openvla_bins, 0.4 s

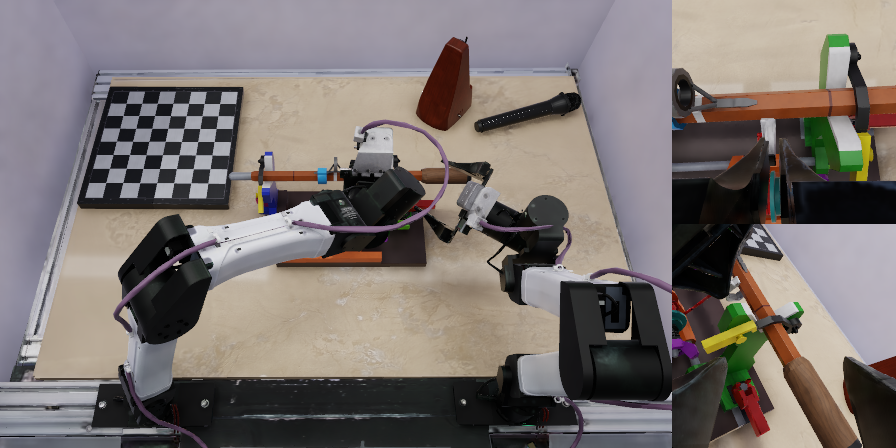R 167 -63 919, -84 -50 23, 48 -87 -12, 87. L 47 -60 957, 1 -53 85, 100 3 1, 6. Camera 957, -1 -48 -88

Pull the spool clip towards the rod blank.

128 128 128 128 128 128 254 128 129 128 128 128 128 0
